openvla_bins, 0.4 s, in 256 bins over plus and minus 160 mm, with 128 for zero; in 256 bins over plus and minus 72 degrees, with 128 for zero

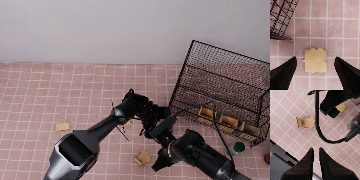R 98 211 775, -13 37 92, 76 -56 33, 12. L 82 141 951, 34 45 82, -3 88 -47, 75. Camera 939, 1 -47 -88

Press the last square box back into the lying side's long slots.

128 128 128 128 128 128 29 127 129 134 128 128 126 192
